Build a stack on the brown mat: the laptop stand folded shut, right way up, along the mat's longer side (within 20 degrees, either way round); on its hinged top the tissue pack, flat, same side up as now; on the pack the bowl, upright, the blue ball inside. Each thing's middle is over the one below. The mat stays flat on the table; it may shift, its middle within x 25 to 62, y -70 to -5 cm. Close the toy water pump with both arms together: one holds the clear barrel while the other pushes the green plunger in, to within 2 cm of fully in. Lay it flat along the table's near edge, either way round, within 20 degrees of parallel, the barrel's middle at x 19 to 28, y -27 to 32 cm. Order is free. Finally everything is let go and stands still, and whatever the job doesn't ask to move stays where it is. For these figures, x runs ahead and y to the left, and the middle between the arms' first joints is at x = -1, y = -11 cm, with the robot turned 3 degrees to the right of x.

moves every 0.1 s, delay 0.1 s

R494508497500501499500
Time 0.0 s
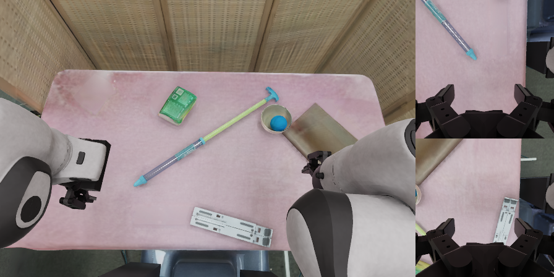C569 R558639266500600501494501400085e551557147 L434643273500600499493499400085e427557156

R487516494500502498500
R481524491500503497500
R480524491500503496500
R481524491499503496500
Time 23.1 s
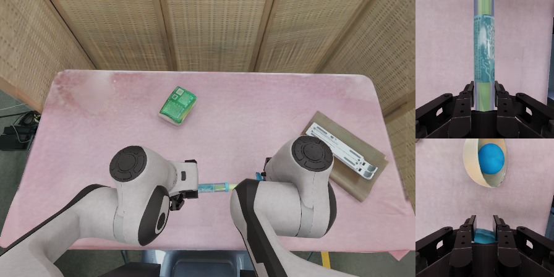C569 R545680276501600500505500400025e542550180 L483682273519598501505500400024e434549189

R505498501
R513496501
R522493499 L503506493
R525492496500498501500 L504513487
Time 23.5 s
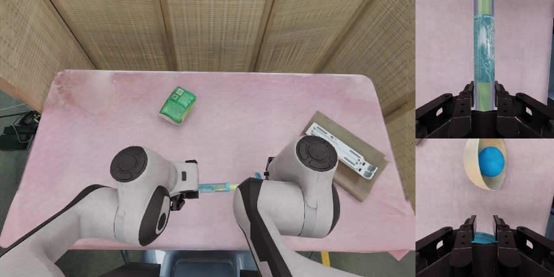C569 R548679277501600500505500400025e542550180 L483683273519598501505500400024e434549189

R527492493500497501508 L506520480500500501490
R529493491500497500508 L507522478501500502490
R530493491500497500510 L508522478
R530492491 L508522477
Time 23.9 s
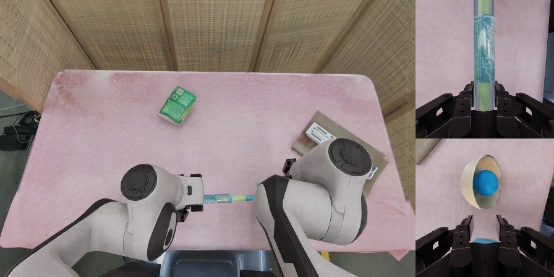C569 R561676273501600500509500400033e542550175 L486691263518598501505500400024e437549192

R525493492500498501507 L507522478500500501490
R520495494 L508522478
R508498497 L507524483
R502499499 L505527487500499501490
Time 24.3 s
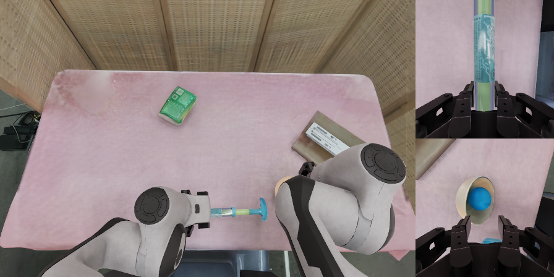C569 R569674271500600500510500401040e542550173 L489699255517599501504500400024e441550198

L501524495
L502518500
L501511502
L500510501
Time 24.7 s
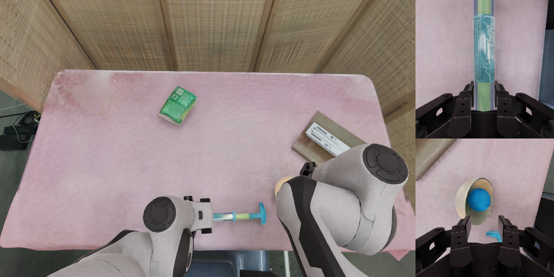C569 R570674271500600500511500401040e542550173 L490709253516599501505500400024e447553208

L500506501
L500502501
L500499500500501500514
L500498500500501500506
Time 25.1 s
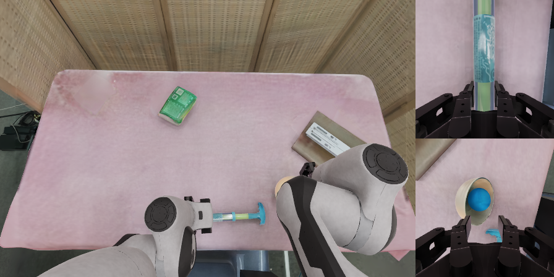C569 R570674271500600500511500401040e542550173 L490711253516599501505500400024e449554211

L500499500500500500512
L499500500500500500506
L499500500500500500518
L500500500500500500514
